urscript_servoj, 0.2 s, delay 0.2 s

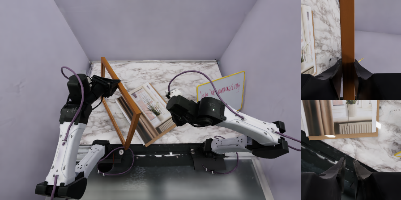R joints 70 72 82 -73 20 35, 125 -83 245, 46 28 -84, 50 -87 -1, 17. L joints -5 50 63 -34 16 -76, 277 203 344, 87 -34 -35, 27 -27 93, 20. Camera -112 42 853, 49 -1 -87, -1 -100 0
servoj([1.2159, 1.2598, 1.4347, -1.2814, 0.3524, 0.6037]) # right
rq_move(206) # right
servoj([-0.0866, 0.8705, 1.0952, -0.5956, 0.2823, -1.3250]) # left
rq_move(196) # left

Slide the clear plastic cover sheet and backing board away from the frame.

servoj([1.2560, 1.4333, 1.3940, -1.2826, 0.2195, 0.6505]) # right
rq_move(229) # right
servoj([0.2620, 1.0583, 1.1354, -0.3784, 0.8579, -1.2213]) # left
rq_move(255) # left
